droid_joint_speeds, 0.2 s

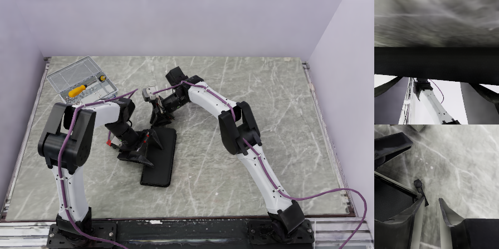R joints 33 156 133 -48 -60 -62, 397 107 20, -32 82 -48, 94 33 -7, 19. L joints -17 114 66 -50 35 -82, 255 96 35, -28 -52 -81, 92 -39 -6, 70. Camera -167 25 960, 51 -4 -86, -2 -100 4

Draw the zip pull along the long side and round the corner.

[0.00, -0.01, -0.01, -0.02, 0.02, -0.01, 0.73, 0.00, -0.01, -0.01, 0.01, 0.00, -0.02, 0.21]
